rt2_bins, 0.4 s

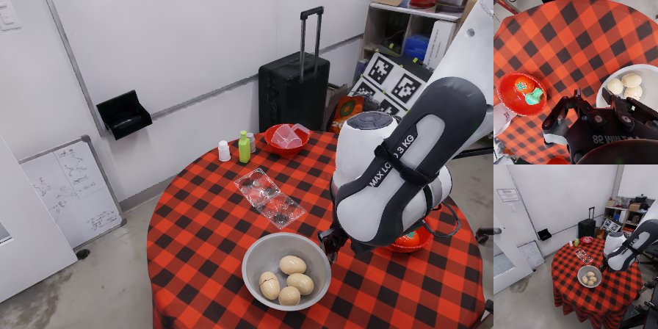R 487 37 108, -2 -1 -100, 33 94 -2, 55. Camera 288 468 721, 60 -50 -63, -67 -74 -4

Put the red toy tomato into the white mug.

0 118 93 130 129 128 137 93
